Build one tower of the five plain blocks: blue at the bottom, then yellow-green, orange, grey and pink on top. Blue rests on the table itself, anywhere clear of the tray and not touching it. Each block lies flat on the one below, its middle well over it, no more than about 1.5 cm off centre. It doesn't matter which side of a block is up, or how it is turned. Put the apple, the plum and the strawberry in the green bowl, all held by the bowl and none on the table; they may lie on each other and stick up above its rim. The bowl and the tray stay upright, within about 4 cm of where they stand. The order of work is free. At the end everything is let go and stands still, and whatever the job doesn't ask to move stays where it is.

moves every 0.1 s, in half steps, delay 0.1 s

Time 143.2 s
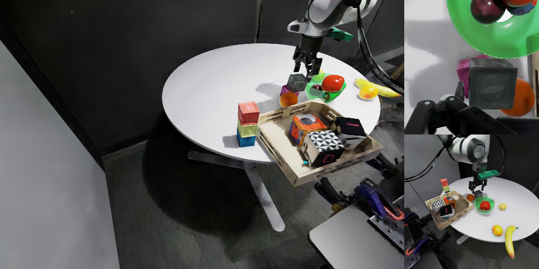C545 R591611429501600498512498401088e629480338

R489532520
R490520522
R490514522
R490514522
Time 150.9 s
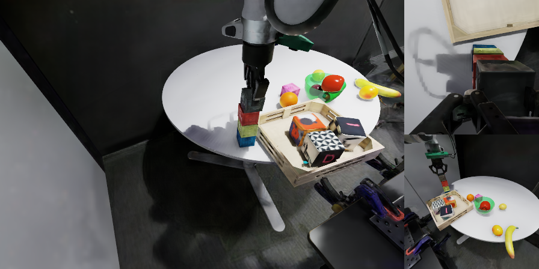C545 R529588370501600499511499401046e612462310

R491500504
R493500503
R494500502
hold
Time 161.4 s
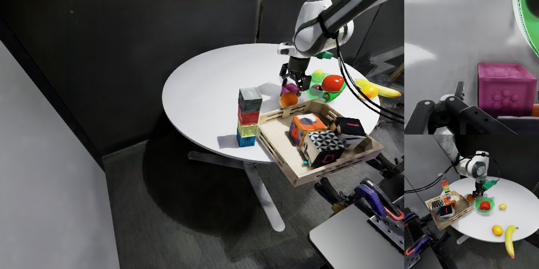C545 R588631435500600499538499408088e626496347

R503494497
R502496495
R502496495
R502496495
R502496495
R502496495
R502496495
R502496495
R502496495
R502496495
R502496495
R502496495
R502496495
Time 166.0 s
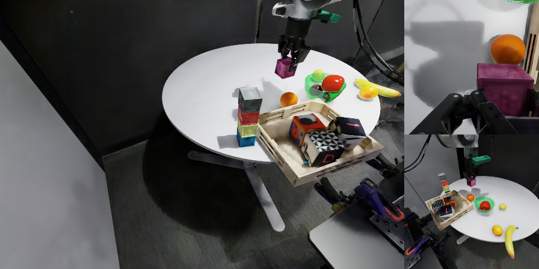C545 R570592422499600501532501405046e624472329

R412394355497524497490
R413402357497524499490
R412406361497524499490
R415416369497522499490
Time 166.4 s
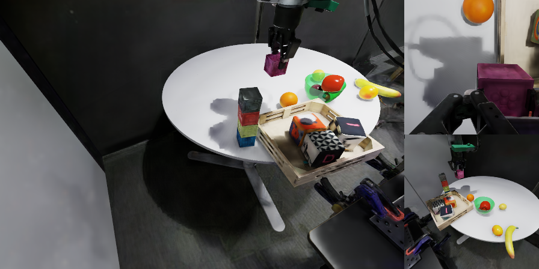C545 R554578402500600500523500403046e620463315

R419424376497522499490
R425436386497520499490
R431446395497518499490
R440462406497514499490
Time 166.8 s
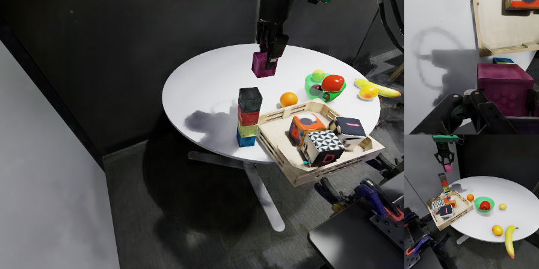C545 R539569385500600501515501401046e617458305

R445474417497512499490
R460502437497510499490
R473524453497510499490
R489538474497508499490
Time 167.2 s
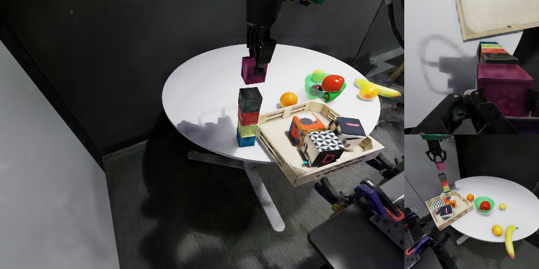C545 R530567373501600500511500401046e616457301

R494544492498506501490
R494540502
R495532509
R494518511
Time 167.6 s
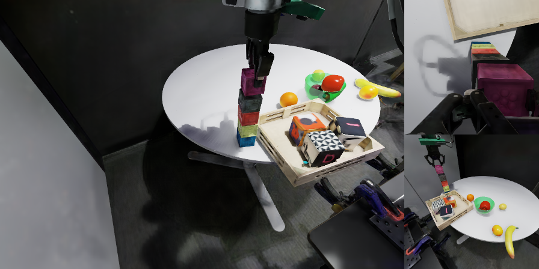C545 R530573369501600498509498400046e615458302

R495508513
R496500515
R496496515
R497496514
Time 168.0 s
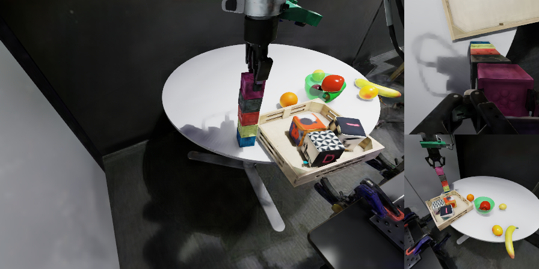C545 R529575369501600498509497400046e614458303

R497496514
R497496512
R498498510
R496498506
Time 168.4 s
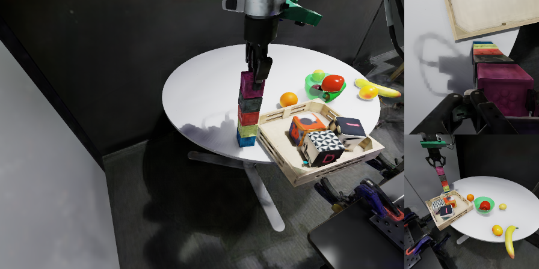C545 R529575370501600499508499400046e614458303

R496498502
R496498500
hold
hold
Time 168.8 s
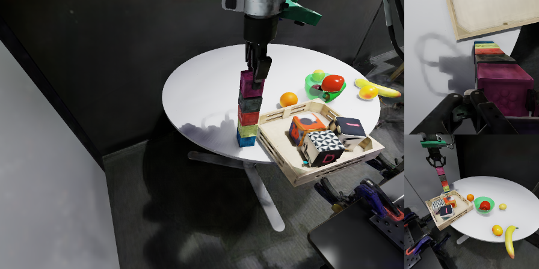C545 R529575370500600500508500400046e614458303

hold
hold
hold
R500500500500500500540
R500498500500500500540
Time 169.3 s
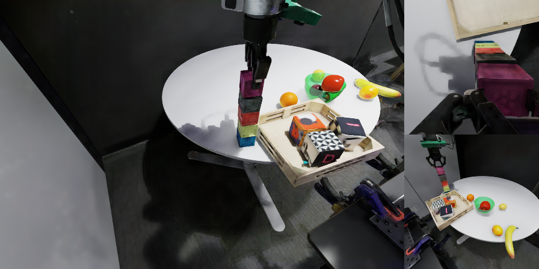C545 R529575370500600500508500400046e614458303

R500498500500500500540
R500498500500500500534
R502500499500500500524
R502500499500500500515
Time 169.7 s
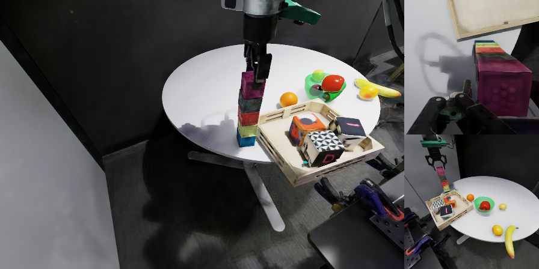C545 R529575371500600500508500400078e614458303

R502500499500500500505
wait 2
R502484499
R502468499
R508434494
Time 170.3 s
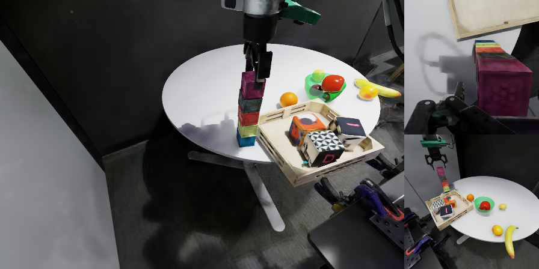C545 R528574371500600500508500400088e614458303

R514402487
R528384473
R535378461
R543396453
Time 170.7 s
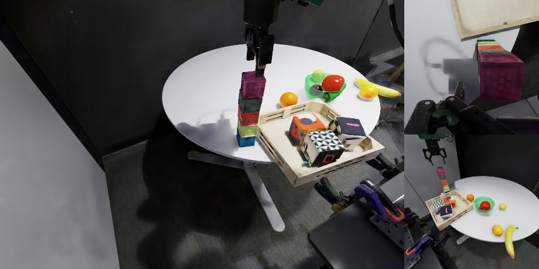C545 R529564371501600501507501400088e616456299

R547414452
R545444457
R541466463496496502500
R533484471494496502500
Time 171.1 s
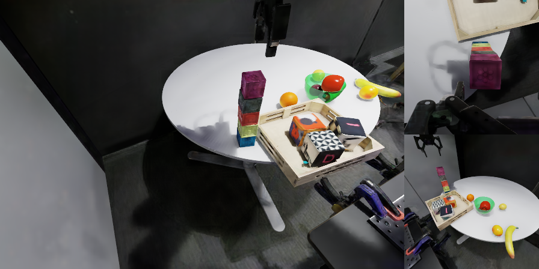C545 R533551367501600502506502400088e620453289

R525494476494496501500
R520498481494496501500
R517498484494496502500
R515498485494496502500
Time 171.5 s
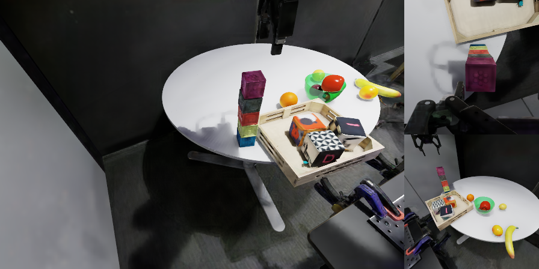C545 R534550366501600502507502400088e621452287

R515496485494496502500
R514496487
R509496490
R505496491
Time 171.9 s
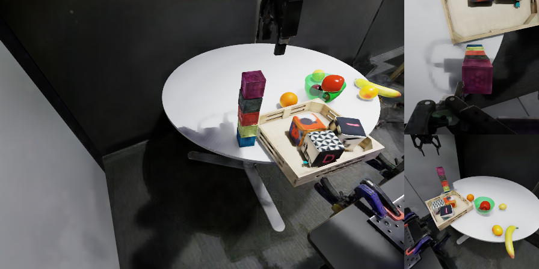C545 R536550365500600499508499400088e621452286

R500498496
hold
hold
R496502500
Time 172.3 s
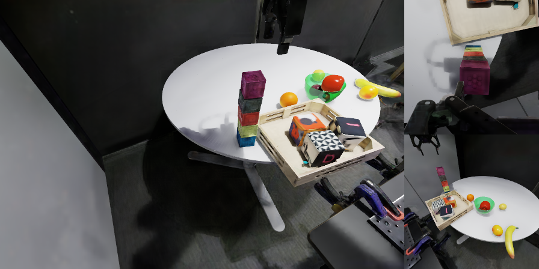C545 R537549364500600499508499400088e622452284

R496502500
R496502502
R496502502
R497502503
R497502503
R497502503
R496502502
R496502502
R496502502
R496502502
hold
R497500503
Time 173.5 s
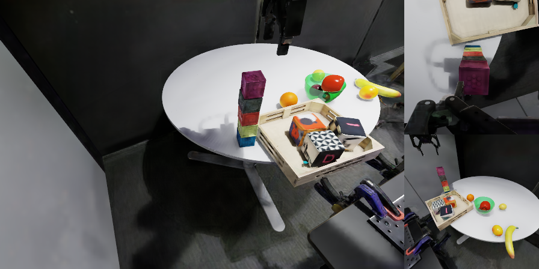C545 R537550363500600499509499400088e622452285

R497498503
R497498503
R497498503
hold
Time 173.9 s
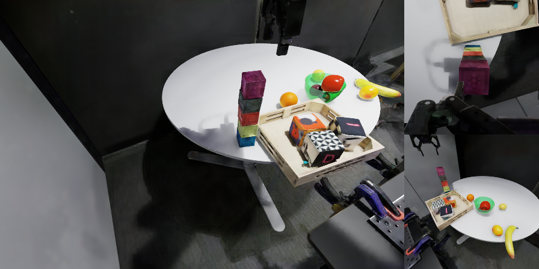C545 R536550364500600499509499400088e622452285

hold
hold
hold
hold
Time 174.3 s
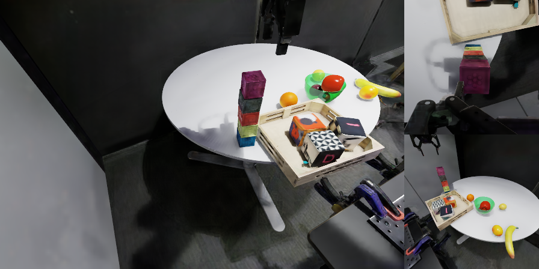C545 R536550364500600499509499400088e621452285

hold
hold
hold
hold
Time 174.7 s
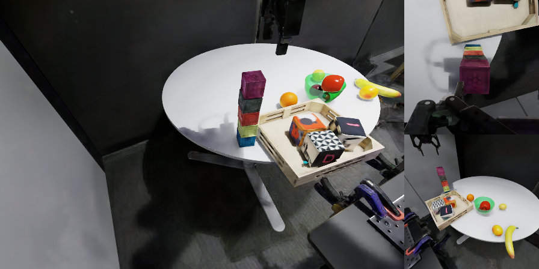C545 R536550364500600499509499400088e621452285

done
